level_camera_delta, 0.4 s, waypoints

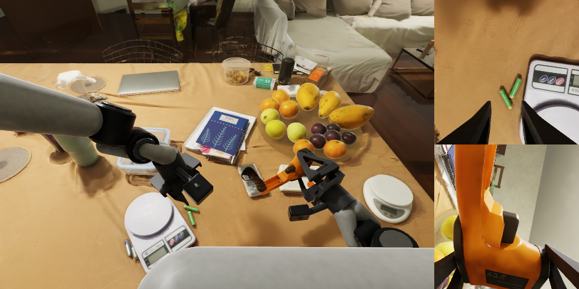R 210 422 343, -48 -2 88, -20 -97 -13, 72. L -64 450 268, 31 94 -13, -70 13 -70, 29. Base. Camera 591, 0 71 70, 100 0 0

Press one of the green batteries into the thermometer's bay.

R500498501501500500459 L494533501507528517497
